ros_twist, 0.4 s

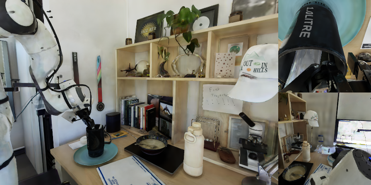R 410 282 153, 40 4 -91, -9 100 0, 30. Camera 88 -553 497, 65 75 -12, 76 -66 0

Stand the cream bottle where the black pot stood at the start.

twist: {linear: {x: -0.025, y: -0.005, z: 0.062}, angular: {x: 0.00, y: 0.00, z: 0.00}}
gripper: {position: 0.034}
